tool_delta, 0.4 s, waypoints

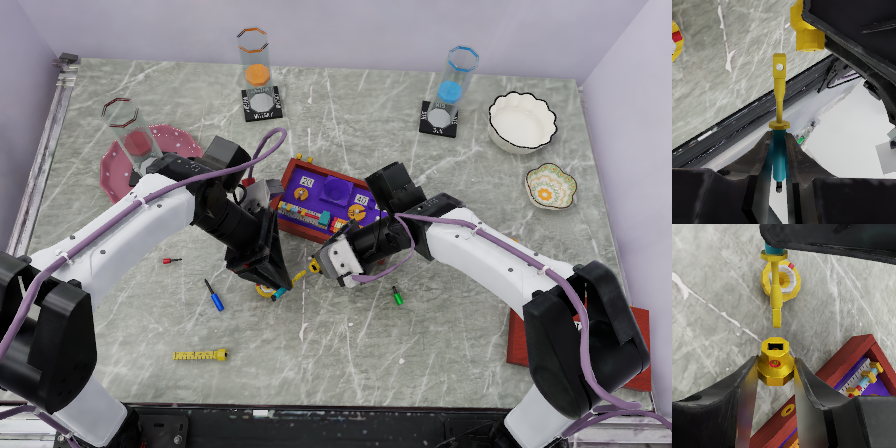R 13 768 262, -82 52 -24, -49 -40 77, 25. L -49 729 218, 65 73 -23, 76 -64 12, 9. Camera 851, 4 92 40, 100 -5 0

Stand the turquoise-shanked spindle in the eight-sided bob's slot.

R500497506500504502486 L495513499496497501491
